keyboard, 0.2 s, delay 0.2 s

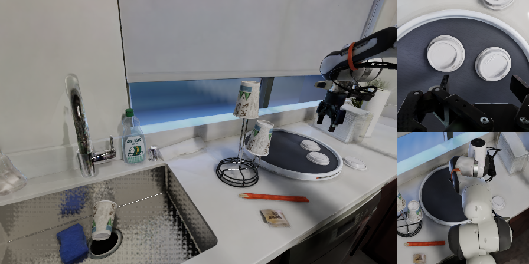R 588 317 797, -1 100 -1, -1 -1 -100, 85. Camera 469, 2 42 91, 100 -5 0

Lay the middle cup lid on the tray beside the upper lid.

-
